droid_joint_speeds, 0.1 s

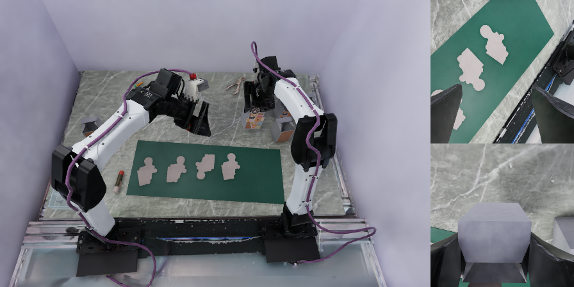R joints 8 115 99 -50 -4 8, 445 -227 126, 40 13 -91, 4 -99 -13, 63. L joints -34 100 92 -43 33 -6, 298 -9 230, 13 -75 -65, -68 -54 49, 82. Camera -160 24 952, 48 -9 -87, -8 -100 6

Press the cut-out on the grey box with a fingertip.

[-0.21, 0.09, -0.14, 0.23, -0.12, -0.16, 0.41, 0.37, -0.36, -1.38, 1.78, 0.58, -1.77, 0.00]
